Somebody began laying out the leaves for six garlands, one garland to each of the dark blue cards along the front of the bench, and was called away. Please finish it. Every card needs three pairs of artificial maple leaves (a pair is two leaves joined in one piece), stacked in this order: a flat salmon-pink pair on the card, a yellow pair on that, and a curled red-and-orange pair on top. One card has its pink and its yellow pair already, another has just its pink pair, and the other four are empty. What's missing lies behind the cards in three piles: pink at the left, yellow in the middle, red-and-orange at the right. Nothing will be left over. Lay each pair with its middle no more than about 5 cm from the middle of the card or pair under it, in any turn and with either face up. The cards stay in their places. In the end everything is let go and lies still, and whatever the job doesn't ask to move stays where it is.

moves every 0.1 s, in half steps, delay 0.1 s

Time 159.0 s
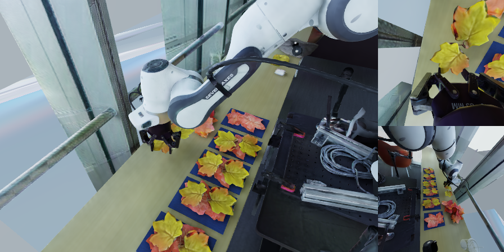C543 R478655385498600503599503483066e584532374

R577442513496500495490
R558462500
R542474493
R529480491494496500490
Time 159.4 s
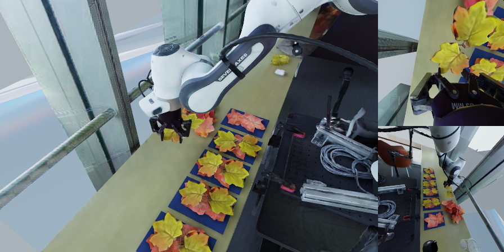C543 R487649390500600503598500482066e589522376

R519480492496498501490
R512478492494498502490
R508478491494498502490
R506478492494498502490
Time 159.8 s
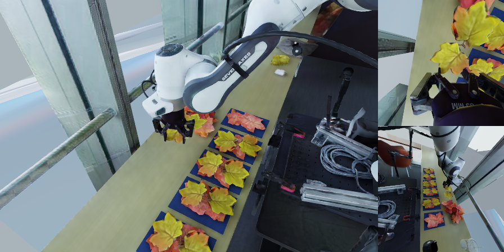C543 R489649389501600503598500482066e590520376

R506478492
R506480495
R505484496
R503492497
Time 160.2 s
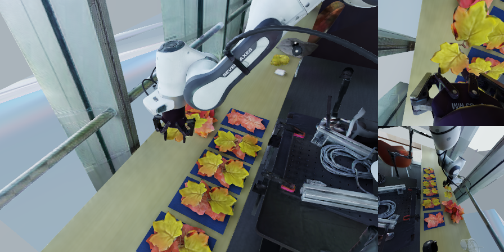C543 R490647389500600501598500482066e591519377

hold
R499504498
R497506500
R496504501
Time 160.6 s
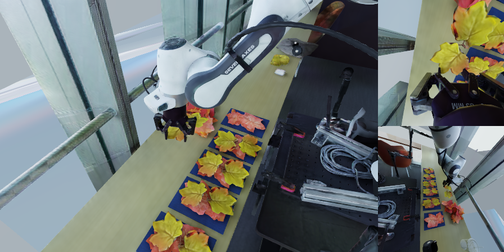C543 R490645388500600501599500483066e592517377

R496504501
R496504501
R496504501
R496504501
R496504501
R496504501
R506504510
R515506521500502500490
R538508541502514499490
R557508557502524499490
R556506552502526499490
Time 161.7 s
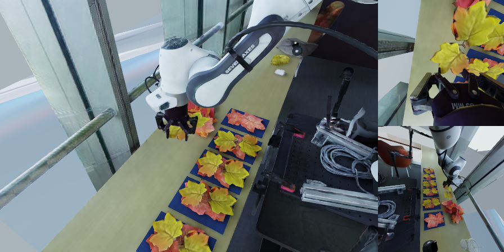C543 R492647391500600500598500480066e593517378

R567500556503534497490
R572492557504542499490
R563488543504536499490
R570486548506540498490
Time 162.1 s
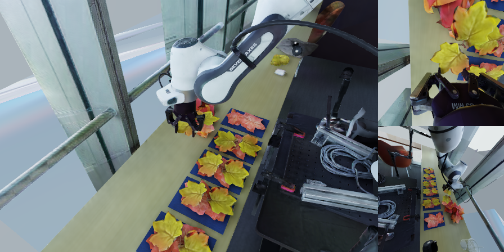C543 R499650400500600500594500465066e595516381

R576486551505544496490
R565486542505538496490
R570488548503542497490
R574488552504546499490
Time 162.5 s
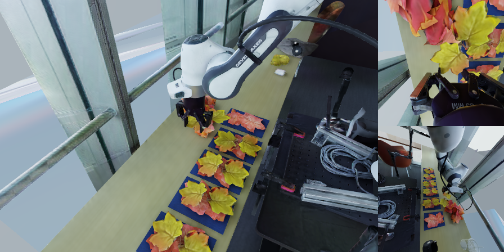C543 R507650408501600500586499449066e598513382

R563488543504538499490
R569488549506542498490
R573488551506546498490
R561488540504538499490
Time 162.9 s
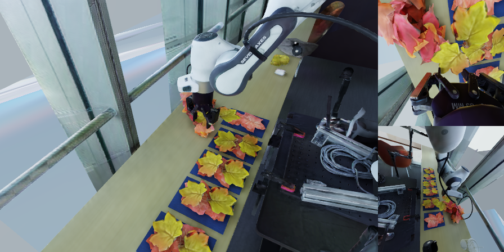C543 R515651416502600501574500433066e600511383

R566488546504540499490
R571490549504544499490
R561488540504538499490
R566492546504542499490
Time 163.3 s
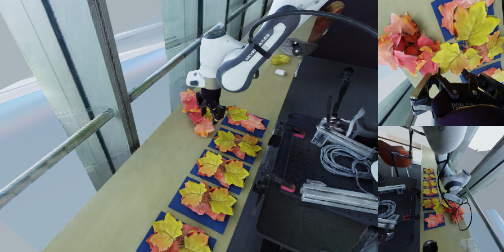C543 R524652423502600502559500420066e602509384

R569494549504546499490
R558492540503538497490
R562498544504542499490
R564502547504546499490
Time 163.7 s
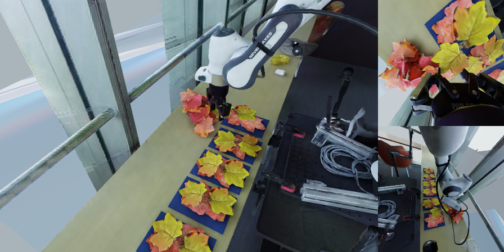C543 R532653431503600502543501410066e604508385

R555500540504538499490
R556508541504538499490
R556514541504538499490
R551524538504532499490
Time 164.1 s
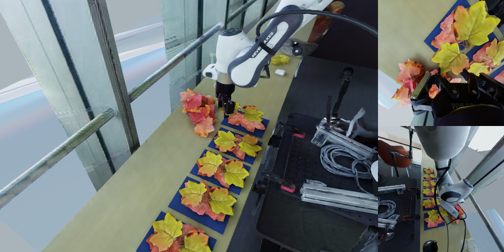C543 R540655438504600503525502403066e605508387

R546532535503526500490
R532536525502516499490
R521540519502510499490
R510536512502506499490
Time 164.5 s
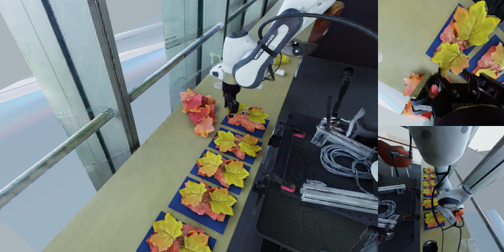C543 R546659443505600503514503401066e606510389

R502532509
R498526507
R495522510
R496518511
